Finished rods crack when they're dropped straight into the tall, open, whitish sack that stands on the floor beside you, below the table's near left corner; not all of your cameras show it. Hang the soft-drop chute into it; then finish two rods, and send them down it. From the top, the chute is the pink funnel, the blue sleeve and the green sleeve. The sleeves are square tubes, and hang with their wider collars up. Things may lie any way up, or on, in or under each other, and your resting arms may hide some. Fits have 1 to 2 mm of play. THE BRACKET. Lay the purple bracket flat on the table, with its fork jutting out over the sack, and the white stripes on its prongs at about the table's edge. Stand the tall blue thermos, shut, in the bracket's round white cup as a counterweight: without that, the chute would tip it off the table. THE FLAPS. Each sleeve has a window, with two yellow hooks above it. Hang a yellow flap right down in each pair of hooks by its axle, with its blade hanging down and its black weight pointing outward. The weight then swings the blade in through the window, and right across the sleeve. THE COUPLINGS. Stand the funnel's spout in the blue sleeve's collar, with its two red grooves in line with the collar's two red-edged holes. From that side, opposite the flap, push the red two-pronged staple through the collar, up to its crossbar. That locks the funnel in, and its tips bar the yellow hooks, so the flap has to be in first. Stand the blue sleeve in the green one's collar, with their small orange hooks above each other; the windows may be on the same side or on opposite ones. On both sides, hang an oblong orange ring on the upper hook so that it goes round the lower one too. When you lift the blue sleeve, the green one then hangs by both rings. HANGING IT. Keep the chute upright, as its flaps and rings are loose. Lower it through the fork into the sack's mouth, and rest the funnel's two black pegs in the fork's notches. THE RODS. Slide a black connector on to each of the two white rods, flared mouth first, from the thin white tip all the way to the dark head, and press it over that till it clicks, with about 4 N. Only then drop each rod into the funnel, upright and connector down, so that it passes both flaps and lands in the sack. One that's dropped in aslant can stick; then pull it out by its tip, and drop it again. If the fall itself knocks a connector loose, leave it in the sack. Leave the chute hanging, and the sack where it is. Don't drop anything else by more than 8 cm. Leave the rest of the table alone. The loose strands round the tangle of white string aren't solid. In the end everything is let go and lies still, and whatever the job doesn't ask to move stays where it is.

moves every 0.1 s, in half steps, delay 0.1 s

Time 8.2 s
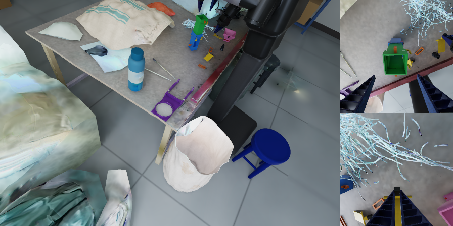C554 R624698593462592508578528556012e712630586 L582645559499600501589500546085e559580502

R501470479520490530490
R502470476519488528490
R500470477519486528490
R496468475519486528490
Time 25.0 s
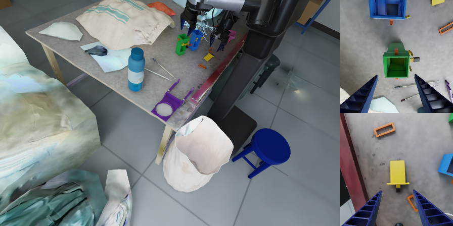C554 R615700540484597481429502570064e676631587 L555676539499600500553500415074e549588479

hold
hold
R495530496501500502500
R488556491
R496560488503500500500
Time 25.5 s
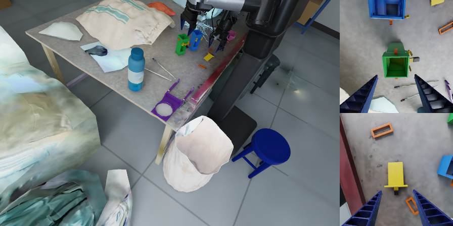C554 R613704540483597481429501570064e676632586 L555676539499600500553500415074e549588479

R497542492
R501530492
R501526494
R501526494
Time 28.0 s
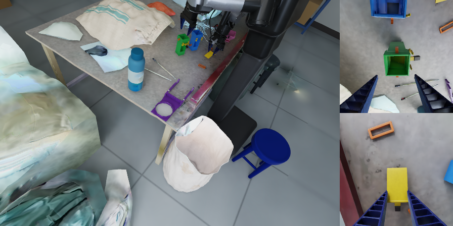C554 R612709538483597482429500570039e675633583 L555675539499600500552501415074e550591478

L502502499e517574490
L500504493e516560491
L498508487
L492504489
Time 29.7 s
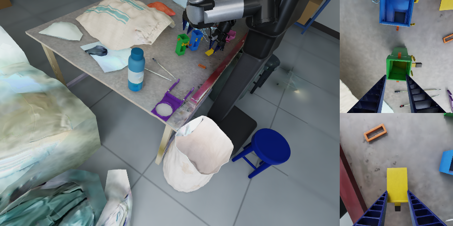C554 R613704541481596481440504580039e678633585 L557675542501599514560511420036e552605470

R507466525488534501490 L526496515534484495500
R508468527487534500490 L526496515534482495500
R506468531487536500490 L526496515534482495500
R503468530487534500490 L526496515532484496500
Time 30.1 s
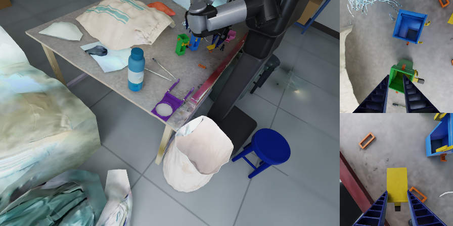C554 R614697546476595478463512592039e685632588 L562674546500592539571527435029e553608457

R501468532487534500490 L528494514532482496500
R498468534487534500490 L528494514534482495500
R498468537489534498490 L527494512534482495500
R493470538489534498490 L526494511532482493500
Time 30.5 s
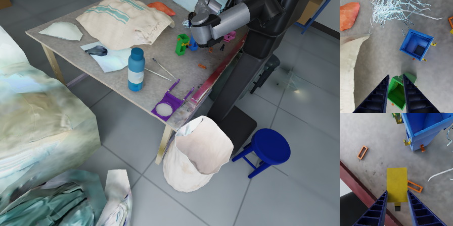C554 R614690553471592476487521597039e691631590 L566673550495580560579540454029e559614445

R486470538486534498490 L530490513532482493500
R483472540488534497490 L527490512532482493500
R475474544489536498490 L527488512532482493500
R468474544488536497490 L523486510532480493500
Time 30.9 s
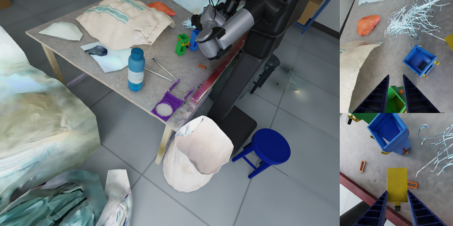C554 R611684561466591475513531594039e692629591 L570670553488563577585546476029e570624436

R461478542488534497490 L523486510532482493500
R456480541489534496490 L523488510532482493500
R452482536488534494490 L522490509532480493500
R447482535488534494490 L522492509531480491500
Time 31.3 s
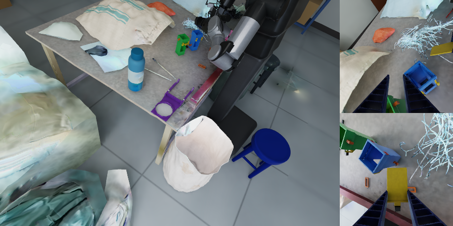C554 R603679570463590477537538585039e688628592 L574666556478542588589546500029e590634430

R446484531488534494490 L517494510531480491500
R445482527488534494490 L514496512532480493500
R447482523487532492490 L508504504518488494500
R446484521487532492490e449476506 L502508499
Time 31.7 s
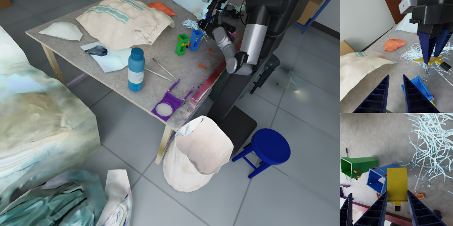C554 R592675576461590478559542569039e678626592 L578664559467523592589540522029e614641430

R444484515488534491490e449474506
R446486511488532491490
R468492504494516495490
R474494505494516495490
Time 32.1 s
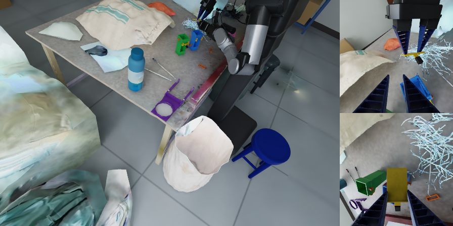C554 R582672579462590479575544550039e667622592 L578665558466523591589539523029e617641430

R467494503492520493490
R466492501492518493490
R480496503495512496490
R484498502496510498490e488486504
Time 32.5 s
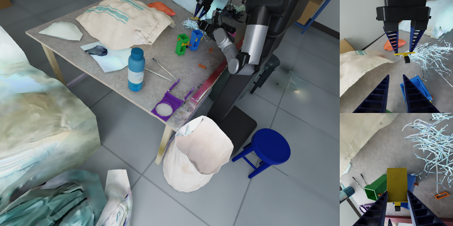C554 R576670580463590479582543538039e661620591 L578664559467523591589539523029e617641430

R482500499496510498490e487486502
R484502499498508497490
R488504497498508497490
R489504498498508497490
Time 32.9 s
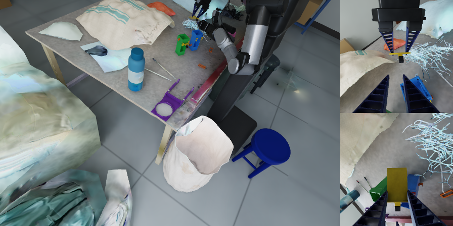C554 R573670580463591479586542530039e659618591 L578664559467523591589539523029e617641430

R489504498498506497490
R489502498499506498490
R488502497499506498490
R490502497
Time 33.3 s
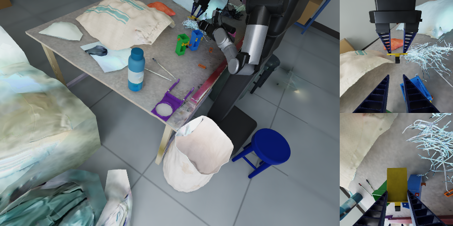C554 R571670580463591480588541525039e657617590 L578664559467523591589539523029e617641430

R496502498
hold
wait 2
L494504522
L487506540
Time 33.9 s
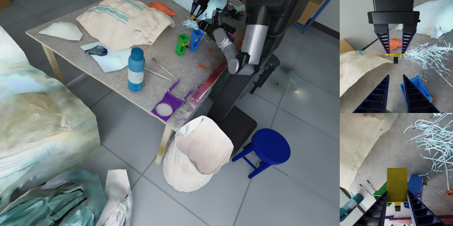C554 R570670580464591480588541524039e656616589 L577665559466522591589539523029e616642431

L486508541501500502500
L489508531
L491506522
L492504519
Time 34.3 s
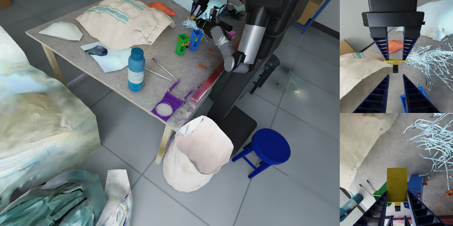C554 R570670579464591480588541524039e656616589 L575666567467521592589539523029e614645438

L492506516
L492506513
L495504506
L496504505
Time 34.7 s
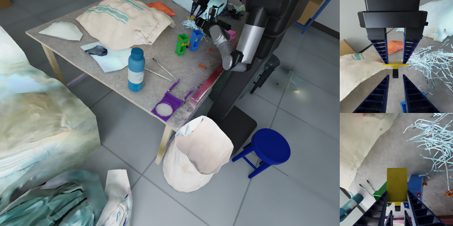C554 R570670579464591480588541524039e656616589 L574666570467521592589539523029e612646441

L495504506
L493504508e485500506
L494504509e482500506
L498504507
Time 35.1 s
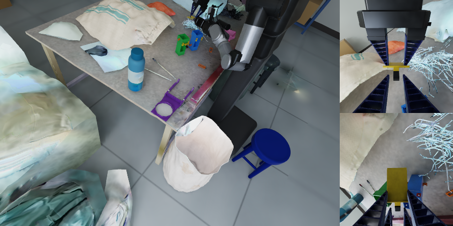C554 R570670579464591480588541524039e656616589 L573667572466521592589538524029e611646443

L500504503500502503471
L499504498500500503471
L499504498498500501486
L499502498498500501489
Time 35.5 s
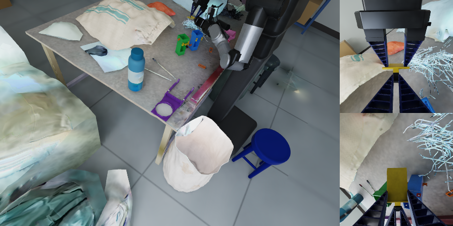C554 R570670579464591480588541524039e656616589 L573667573467521592589539523012e610647443

L499502498498500501489
L499502498498500501489
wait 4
R500500500500502500514
R500500500500502500514
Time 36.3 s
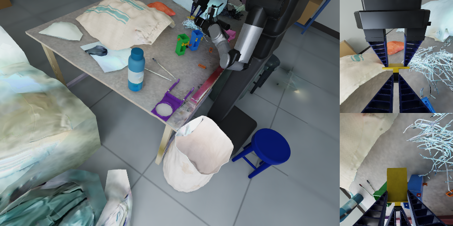C554 R570670579464591480588541524040e656616589 L573667573467521592589540523012e610647443

R500500500500500500511
hold
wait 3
R510472507
R521444514
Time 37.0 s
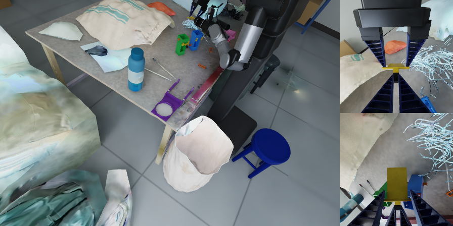C554 R570669579464591480588540524051e656616590 L573667572466522592589540523012e610647443

R522430519
R522432516
R513458510
R501486504e504488512
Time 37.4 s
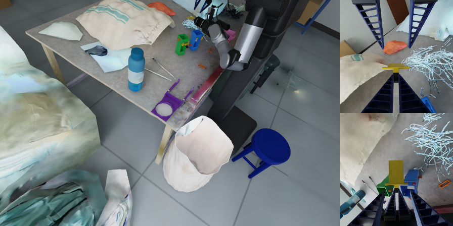C554 R575657582464591480588540524051e658613594 L573667572466521592589540523012e610647443

Re503492508
hold
hold
hold
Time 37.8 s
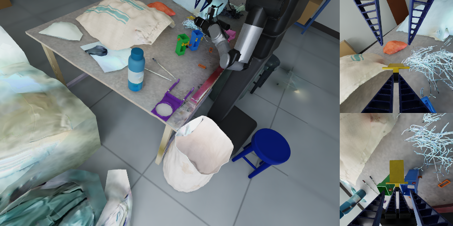C554 R575657582464591480588541524051e660612595 L573667572466521592589540523012e608646443

R516498508505488506527 L478482491494500485490
R535498516510474513527 L458464484487500472490
R527500512507482510515 L470462493492502486490
R526506508506482511500 L468466491491502484490
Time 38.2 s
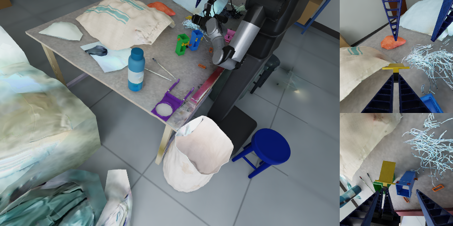C554 R579656584461590480583544535077e665613597 L568664570470531590593530521012e595643442

R539510508510472517500e563506523 L456470478484504472490
R550518513513470518500e577506525 L457454467480506477490
R552522506514468515500 L473464455477506480490
R554522502514470515500 L497476447472506483490
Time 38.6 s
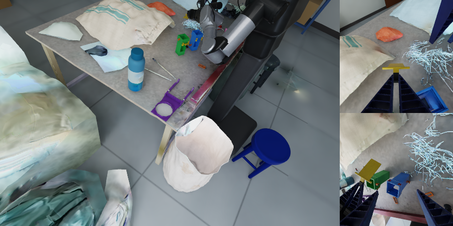C554 R587658586455587479568549554078e677615601 L562658564480547586598514515012e577632441

R554520502515470516500 L509486443469506489490
R555522496516470515500 L525490443467506490490
R554524495517472512500 L528494444466504491490
R556524491517470512500 L533500445467504493490
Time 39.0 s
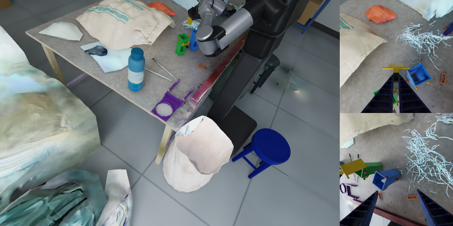C554 R598663587450584478548548573078e692617601 L566657552490568572599505509012e564620440

R557524489518470514500 L535504446467504493490
R554526485518472511500 L544516452465502494490
R551528481517472510500 L546522458466498495490
R535518486512482506500 L535516473480500497490
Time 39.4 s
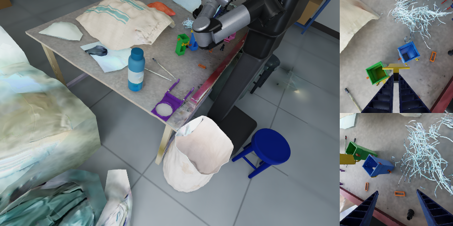C554 R609668584448582478526540588078e705618599 L574659540494585552600502508012e559616448

R529516488511486504500 L530528493484496499490
R530518483513480508500 L538548501480490500490
R534522482513482508500e541508479 L542550503482490499490e500508566
R533526475516480505500e539510475 L534552515485488496490e497500560
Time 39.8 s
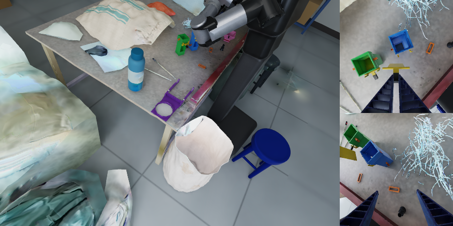C554 R616672582446582480512532594078e714618596 L582666539493591540599501513012e560620459

R529526468518480507500 L523552527487486500490
R523522470512484506500 L519540521490490500490
R520522470514484505500 L512534519492492499490
R514522469518482504500 L506532521493490498490e495488534
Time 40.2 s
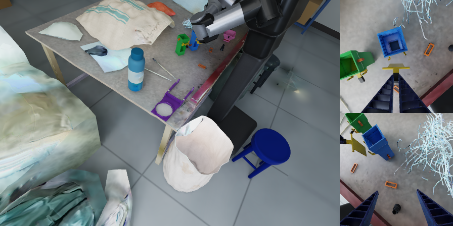C554 R620677577445582483499520598078e721619592 L587675543492594533598501522012e561622470

R511520464514484502500 L505528516493492498490e490480533
R506512475507490502500 L497518510496496501490
R503512480507490502500 L500508503
R500514483510490503500
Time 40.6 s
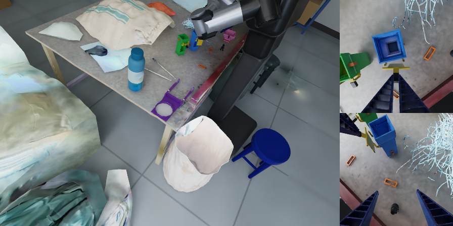C554 R622680573445582486489510599078e722621589 L589680546492595529596500526012e561620475

R497512480507492502500 Le485478506
R498508484504494502500 Le483472508
R499508486504494502500 L496500498
R499508486504494502500
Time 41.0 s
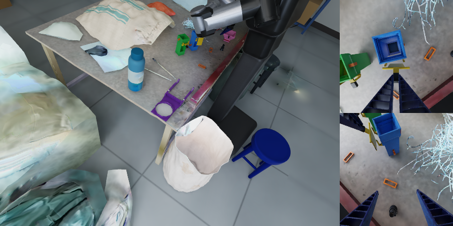C554 R621682571444582488484504599078e722623588 L588680546491595529596501526012e559618475

R499508486503494500500
R499506488504494502500
R498504491503494500500 Le485476506
R501504492 Le488478507
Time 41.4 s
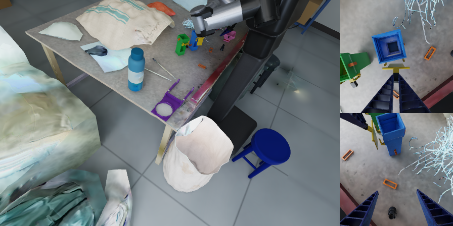C554 R621684569443582488481501598078e722624587 L589680546492595529596500527012e559617475

R499502496
hold
hold
hold
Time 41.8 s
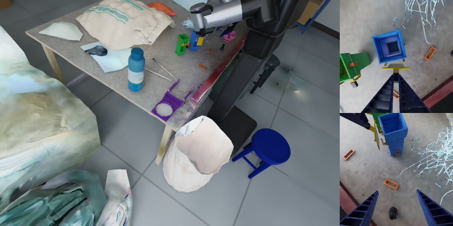C554 R621684568444582488480501598078e722624587 L588680546491595529596501526012e558615476

hold
hold
hold
hold
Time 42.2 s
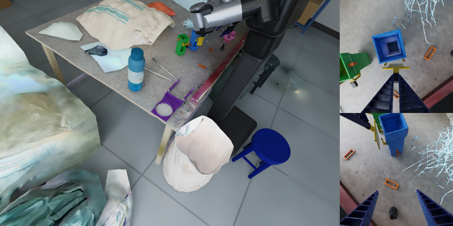C554 R621684568444582488480501598078e722624587 L588680546491595529596501527012e558615476

hold
L496502508
L492506516499498498490
L493504510
L492500503
L494498502500488500490
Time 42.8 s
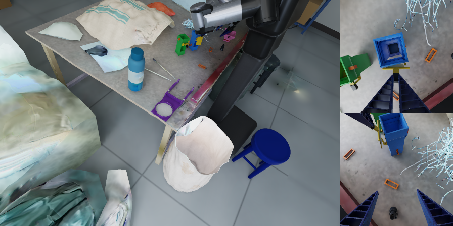C554 R621684568444582488480501598078e722624587 L587681548492596528596500527012e558615477

L496500505500476500490e502496516
L500500507500474500490e503496523
L499500508500474503490
L502508506500486503490
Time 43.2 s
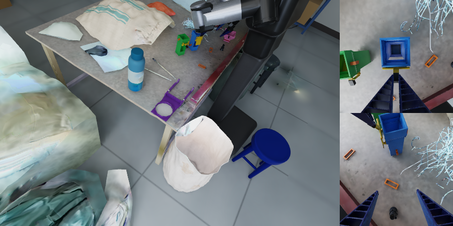C554 R621684568444582488480501598078e722624587 L586681549487596526590500544012e558614480

L504514505
L503518500503500500490e496496495
L503518498507500502490e496496491
L499512498506502505490
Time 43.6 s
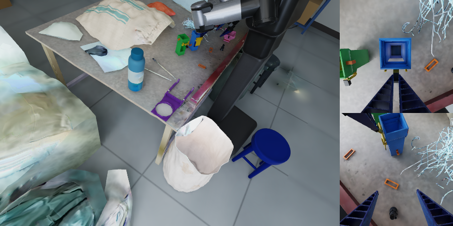C554 R621684568444582488480501598078e722624587 L587684550485595527588500547012e559615481

L503506498
L502508496503500500490
L502510499504500502490
L502512496504500502490
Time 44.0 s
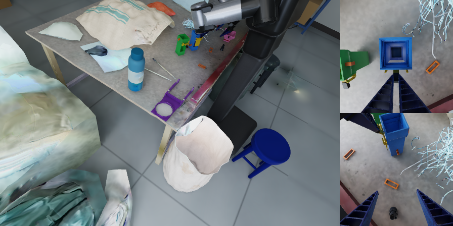C554 R621684568444582488480501598078e722624587 L587685550483594531588501547012e559615479

L503512498506500501490
L503508498
L503504498
hold
